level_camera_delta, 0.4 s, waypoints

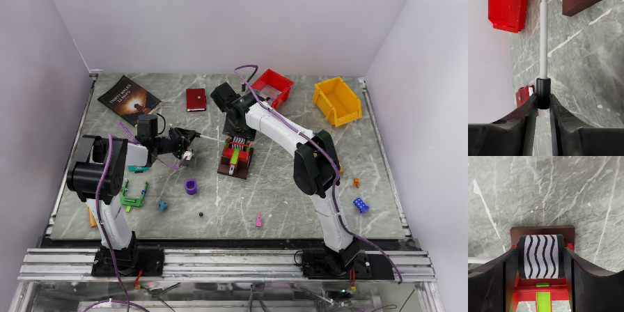R 51 862 608, 14 85 50, 97 0 -25, 53. L -114 888 619, 84 35 42, -13 87 -48, 15. Camera 953, 3 85 52, 100 -3 0

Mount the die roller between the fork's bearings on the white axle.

R501501501500501501459 L503500497501493502485
